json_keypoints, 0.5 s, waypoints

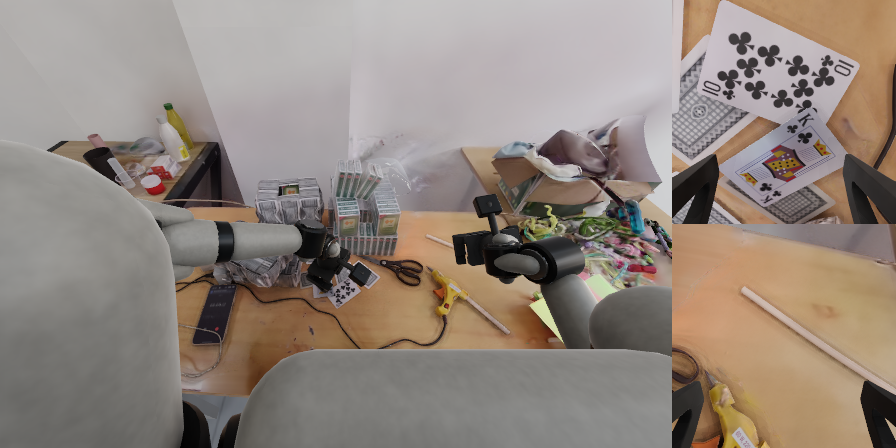R 459 -274 181, 73 -12 -67, 3 -98 21, 89. L 438 81 47, 1 -2 -100, -87 49 -2, 70. Base. Camera 65 60 657, 69 1 -72, 0 -100 -1
{"right": {"points": [372.0, -259.3, 261.5, 457.6, -220.2, 169.1, 461.4, -327.0, 192.0]}, "left": {"points": [437.1, 84.3, 166.9, 398.7, 103.5, 46.1, 477.4, 59.5, 47.7]}, "base": [0.0, 0.0, 0.000]}

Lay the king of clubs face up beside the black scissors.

{"right": {"points": [372.0, -259.3, 261.4, 457.5, -220.1, 169.0, 461.4, -326.9, 191.8]}, "left": {"points": [437.7, 93.9, 160.3, 413.4, 132.2, 40.1, 459.9, 53.0, 40.5]}, "base": [-0.2, 0.0, 0.000]}
